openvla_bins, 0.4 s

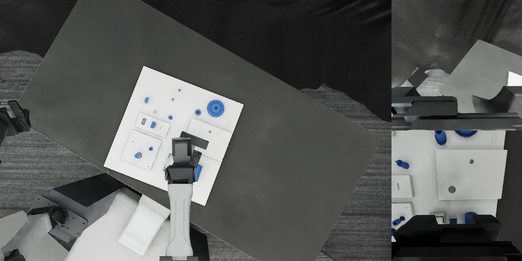R -42 139 1159, 8 -10 99, 93 37 -4, 25. L -529 -46 975, -10 -70 71, 99 -11 4, 74. Camera 1194, 0 -5 -100

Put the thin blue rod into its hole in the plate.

130 123 104 144 129 127 85 128 128 128 128 128 128 255
